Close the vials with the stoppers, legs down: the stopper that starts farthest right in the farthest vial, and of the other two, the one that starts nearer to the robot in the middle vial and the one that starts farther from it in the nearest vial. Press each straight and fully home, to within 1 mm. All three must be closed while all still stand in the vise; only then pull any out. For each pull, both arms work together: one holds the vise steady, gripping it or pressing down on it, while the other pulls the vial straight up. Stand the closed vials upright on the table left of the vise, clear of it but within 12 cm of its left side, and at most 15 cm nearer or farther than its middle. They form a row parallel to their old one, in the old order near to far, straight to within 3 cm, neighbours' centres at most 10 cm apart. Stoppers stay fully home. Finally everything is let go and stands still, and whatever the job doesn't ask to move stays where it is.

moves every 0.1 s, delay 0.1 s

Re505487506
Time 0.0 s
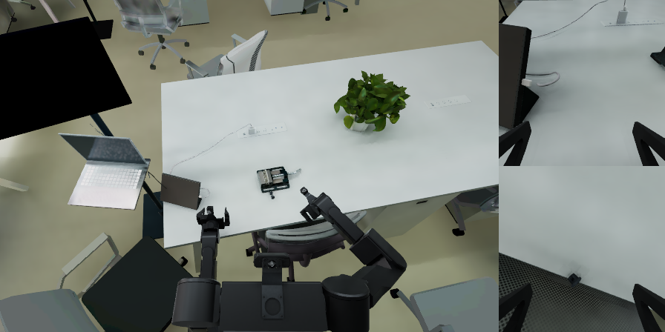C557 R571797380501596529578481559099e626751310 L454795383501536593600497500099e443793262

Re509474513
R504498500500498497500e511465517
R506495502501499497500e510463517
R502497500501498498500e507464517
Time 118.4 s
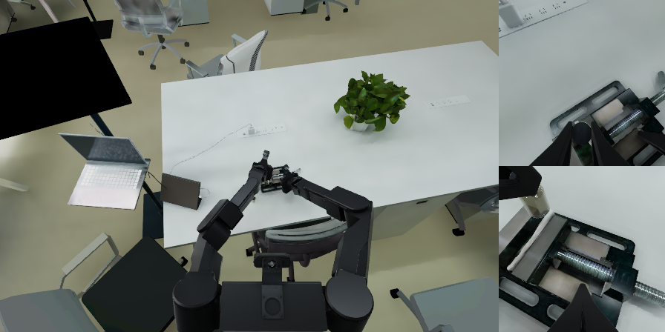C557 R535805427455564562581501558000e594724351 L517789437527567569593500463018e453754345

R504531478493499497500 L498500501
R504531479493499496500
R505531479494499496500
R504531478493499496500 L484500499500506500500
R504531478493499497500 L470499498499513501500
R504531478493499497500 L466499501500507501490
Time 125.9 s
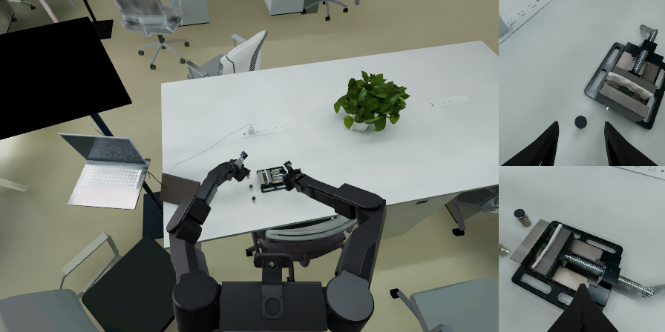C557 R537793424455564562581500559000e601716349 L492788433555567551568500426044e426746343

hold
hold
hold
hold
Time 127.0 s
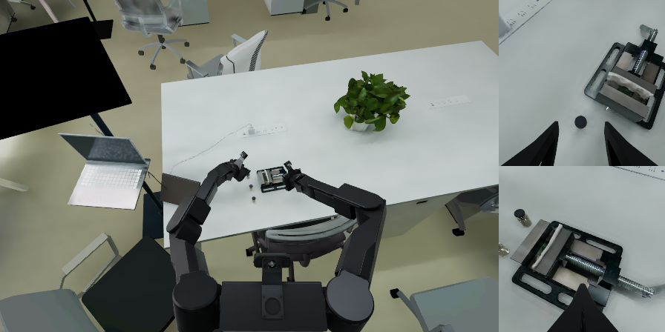C557 R537793424455564562581500559000e601716349 L492788433555567551568500426044e426746343

done
